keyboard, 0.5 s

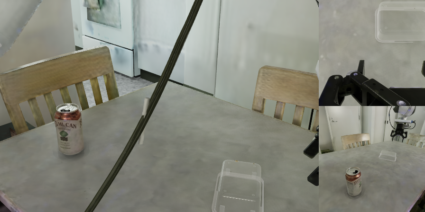R 275 410 602, -48 87 12, 25 1 97, 88. Camera 538, 0 43 90, 100 0 0

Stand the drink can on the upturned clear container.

> r28 w1 k1 l4
